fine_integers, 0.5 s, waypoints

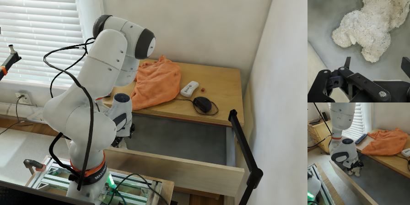R 344 18 -156, 8 9 -99, 90 -44 3, 88. Camera -489 -365 905, 73 19 -65, 26 -97 0
34387,1803,-15598,-26275,-16490,-1739,8755

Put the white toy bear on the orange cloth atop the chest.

34792,1720,-20464,-26050,-17045,-1671,8755
